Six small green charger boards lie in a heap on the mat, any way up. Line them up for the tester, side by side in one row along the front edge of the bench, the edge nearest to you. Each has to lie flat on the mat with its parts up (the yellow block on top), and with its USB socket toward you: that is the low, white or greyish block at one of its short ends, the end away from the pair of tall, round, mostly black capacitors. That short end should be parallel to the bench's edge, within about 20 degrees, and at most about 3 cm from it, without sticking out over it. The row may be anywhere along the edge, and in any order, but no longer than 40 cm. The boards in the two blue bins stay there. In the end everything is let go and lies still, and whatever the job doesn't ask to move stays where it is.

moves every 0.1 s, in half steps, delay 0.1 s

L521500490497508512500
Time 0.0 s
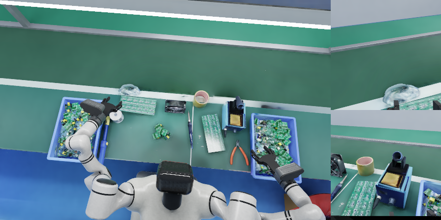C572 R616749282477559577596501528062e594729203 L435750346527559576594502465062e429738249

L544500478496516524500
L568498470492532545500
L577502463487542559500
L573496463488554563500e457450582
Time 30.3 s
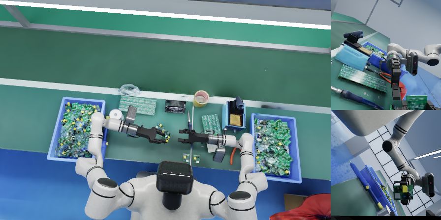C572 R519754299400500509504413550059e594731243 L502750295595523478492450414035e421730261

hold
R480490484
R459482466498500498500
R440492477
R431498492
R444500503
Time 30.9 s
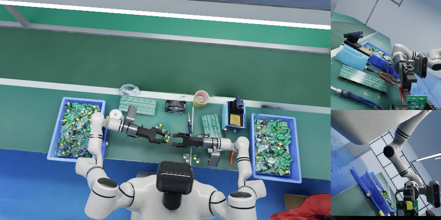C572 R509750293400501508503414550059e592734236 L502750295595523478492450414035e421730261

R463502507
R483504510
R495502507
R499504508
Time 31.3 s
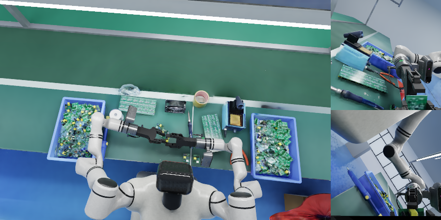C572 R502750293400501508504414550059e589736235 L502750295595523478492450414035e421730261

R499504508
R501504508
R501502506
R500502504
hold
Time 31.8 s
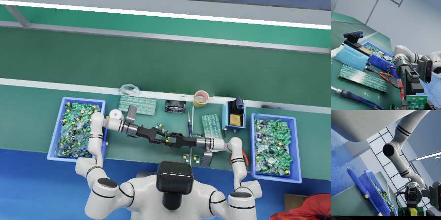C572 R502750293400501509504414550059e589736235 L502750295595523478492450414035e421730261

hold
R500500500500500498460
R500500500500500498460
R502502500500500500460
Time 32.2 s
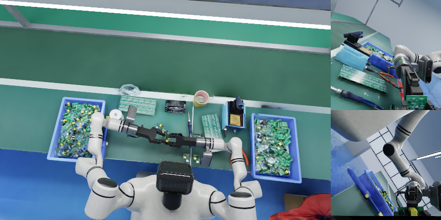C572 R502750293400501509503414550041e589735235 L502750295595522478492450414035e421730261

R502500502498500500464
R502500500498500500464
R502500500500500500464
hold
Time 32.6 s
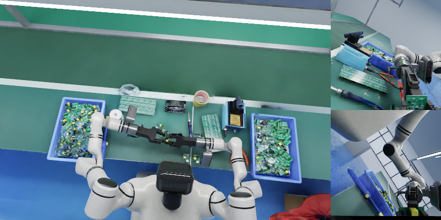C572 R502751294400501509503414551037e589735235 L502750295595522478492449414035e421730261

L500500498502500500514
L500500498502500500514
R528502495498500496490 L476496504496500504512
R551502489495498494490 L453490512491496509500
R552520475477502470490 L462504520471486535500
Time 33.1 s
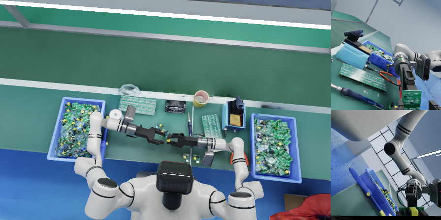C572 R506751294401503510502414552037e592734234 L499749295595524478494448415047e420729261

R539538462457504448490 L482524518451476557500
R529548465458512440490 L501530514453470560500
R521550470460516437490 L515530511457464560500
R515544470464518437490 L521526508461460560500
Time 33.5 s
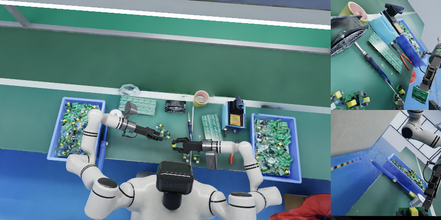C572 R513758286409541508480439577037e605725231 L496754298584552482534426442048e414723265

R512540477468520437490 L521524508465456559500
R510538477472524436490 L521522510469450557500
R510540475474526434490 L521520510473448555500e553468574
R512544475476530430490e403486667 L523518508479444552500e573470576
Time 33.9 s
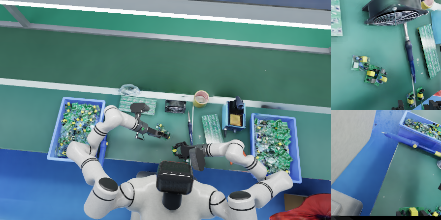C572 R515767280436577506478475594037e608716247 L500759299559580489579440487048e418716276

R506542477480532430490e354490666 L528518501483442552500
R500548478484532431490e323492633 L528518503490440549500
R498552480488530435490 L531518505494438549500
R496554482494520454490 L534522501498436546500
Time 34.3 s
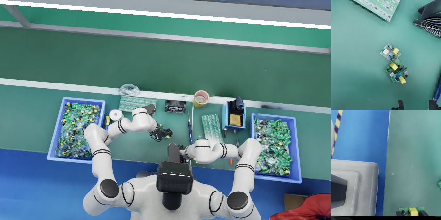C572 R518778276483598502502498600037e584713274 L504764300527596498589476538048e437709290

R495552486498508474490 L538524499504436544500
R501542494499504486490 L536522497505452534500
R498530496e494496505 L532518495506468524500
R493516495e503492506 L518510496503484512500e542480498
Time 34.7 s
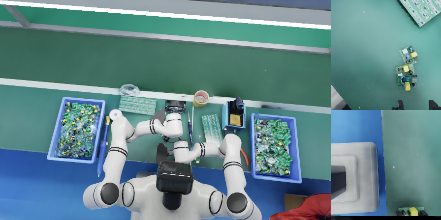C572 R518787275501600501510499599037e568715278 L509769301497600505567499574048e461703294

R496502498 L510502495e510486503
L504498502
hold
hold
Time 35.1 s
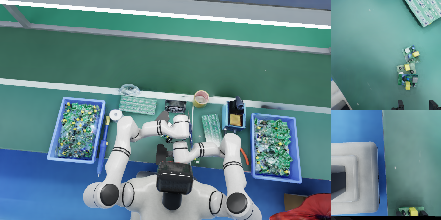C572 R517789275501600501510499600037e568714278 L511770300494600505565500576048e466701293

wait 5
R500500500500500500514 L485514511502502500514
R500500500500500500509 L470528525504502500514
R500472500500500500506 L459554534504500500508
R500446500 L461572534
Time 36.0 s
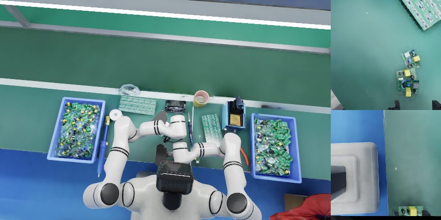C572 R517787274500600500509500600045e567713279 L507774303494600507566499575060e462703293

R508436503e494456527 L476560520
R510436503e495450529 L489540509
R509460507 L498528502
R509488507 L498526500
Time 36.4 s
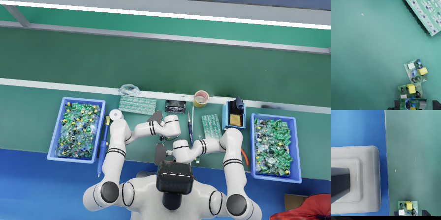C572 R516776274500600500509500600045e566706283 L503785307494600508566498575061e457708292

R510498503 L498516500e494498503
R508500503 L498506500e494494505
R508500503 L498498504
R508500503
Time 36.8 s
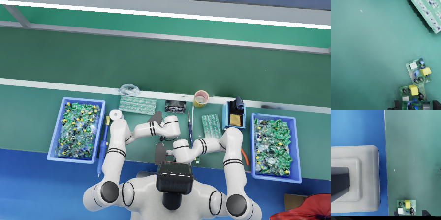C572 R516775274500600500509500600045e566705283 L503788307494600507566498575061e457709292

R504500504
hold
hold
hold
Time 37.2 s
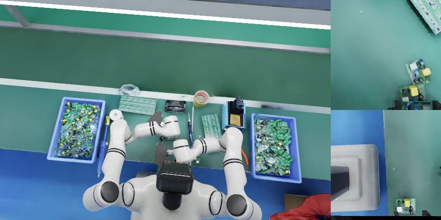C572 R517775274501600500509500600045e566705283 L503788307494600508566498575061e456709292

L500498500502500500460
L500498500502502500460
L498500500500502500460
L498502500500500500460
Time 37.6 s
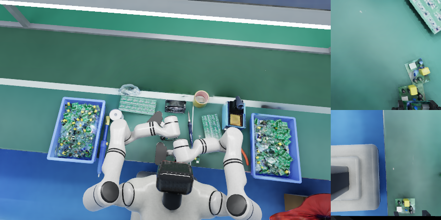C572 R517775275501600501509499600045e566705283 L503787307495600508566497575047e456708292

L500500500500498500460
L500500500500500500460
hold
R526494504501500506500 L500474500500504502490
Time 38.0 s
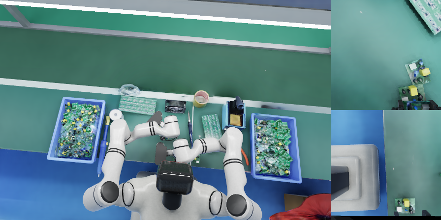C572 R517775275501600501509499600045e568705283 L503788307494600508566498575047e456708292

R551490507501500510500 L498448498500508502490
R590484514500502522500 L487440485497544510490
R610478518501502534500 L471448470492578521490
R630480518501508536500 L467468465488586523490
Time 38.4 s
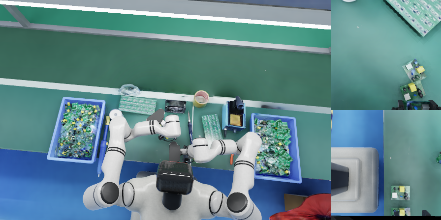C572 R530772277488599501505499600045e587705275 L501779305490599507582504557047e457704294

R630480512502508540500 L465486463488586523490
R631480506499510538500 L467496463484584522490
R629480502499512534500 L469498465480586522490
R595484501498512524500e522488390 L469500465478584522490
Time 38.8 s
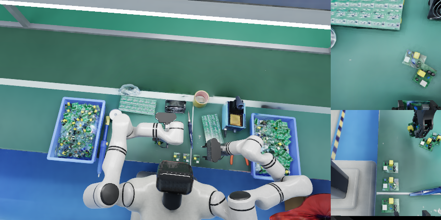C572 R556767280461592503505498600045e620701240 L493776297478597507597523494047e460699296

R564488500497510514500e505500445 L471500465476584522490
R528494495499502508500 L470500463472584523490
R506500495 L470500463470582523490
L468502461466580521490
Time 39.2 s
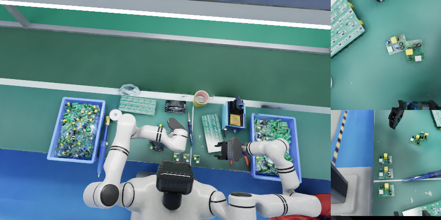C572 R568764281453588505509499600045e623700227 L486776290465594506568529433047e464697295

L468504459464580521490
L466518457462578520490e524494494
L468532455458578520490e525500492
L484542473471554513490
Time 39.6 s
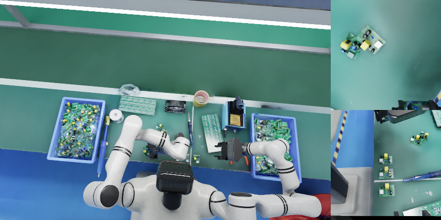C572 R568765280453588505509499600045e623700227 L478779282454589504511511401047e468697294

L495550486485528507490
L499542494492512503490
L503532494
L502516498
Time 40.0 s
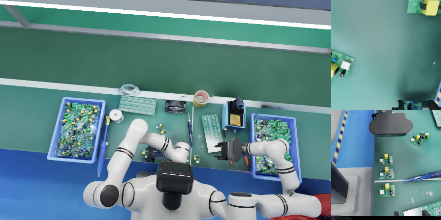C572 R568765280453588505509500600045e623700227 L477788279450587504491500400047e471700292

L502504496
hold
hold
L502500498500500500514
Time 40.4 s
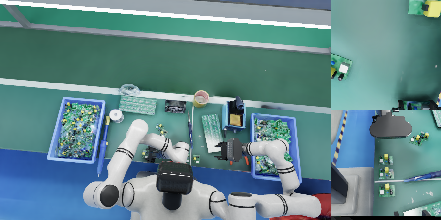C572 R567765280453588505509500600045e623700227 L477789279450587504491500400047e471701292

L502500498500500500509
L506474499500502498506
L510448499
L515430537493514485500
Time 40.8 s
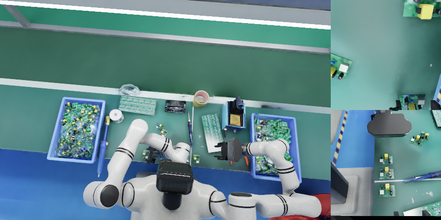C572 R567765280453588505509500600045e623700227 L478786278451587504491500400055e470699293

L522422568485526469500
L519446603488526461500
L514476615488530459500
L513486621492528459500
